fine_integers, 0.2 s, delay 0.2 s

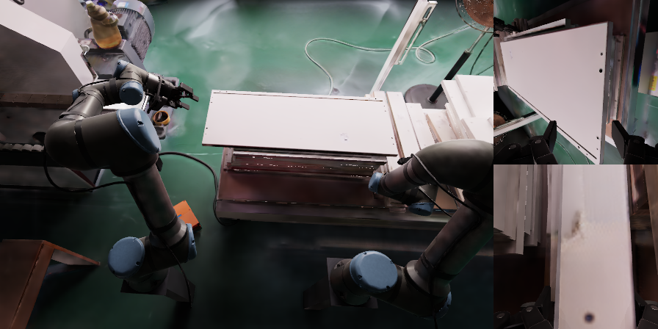R 433 -641 83, 30 0 -95, -1 -100 0, 82. L 654 275 339, 12 -73 -68, 1 68 -73, 69. Camera -172 -10 1219, 52 3 -86, 6 -100 -1
43310,-64067,8328,-31038,233,-4848,8202,65414,27486,33907,-535,27731,-12066,6923

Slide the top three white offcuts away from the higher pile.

39237,-64003,8692,-31041,284,-4878,4143,65414,27459,33885,-549,27736,-12067,6869
